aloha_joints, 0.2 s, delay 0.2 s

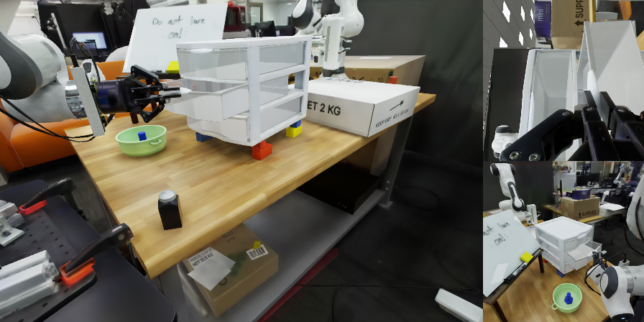R joints 50 24 -12 -152 -97 95 84, 453 8 206, 72 -69 1, 0 -1 -100, 9. Camera 89 -474 315, 69 55 -46, 60 -80 -5
[0.871, 0.418, -0.217, -2.646, -1.692, 1.667, 1.464, 0.11]

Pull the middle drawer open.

[0.924, 0.375, -0.149, -2.747, -1.588, 1.631, 1.523, 0.00]
